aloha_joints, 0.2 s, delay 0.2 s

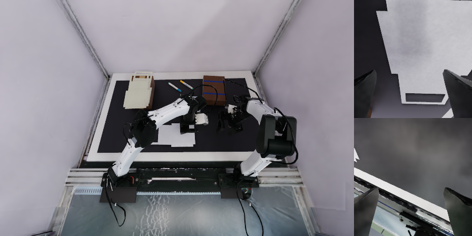R joints -6 98 62 -55 -26 -10, 258 -262 63, 1 45 -89, 7 -89 -45, 88. L joints -51 137 121 -72 -1 38, 302 -24 55, 3 -2 -100, -100 -2 -3, 90. Camera -101 -15 855, 49 3 -87, 1 -100 -3
[-0.894, 2.392, 2.106, -1.262, -0.019, 0.662, 0.97, -0.108, 1.715, 1.077, -0.965, -0.462, -0.173, 0.95]

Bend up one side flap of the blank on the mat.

[-0.894, 2.422, 2.135, -1.292, -0.021, 0.670, 0.98, -0.116, 1.715, 1.099, -1.049, -0.473, -0.176, 0.96]
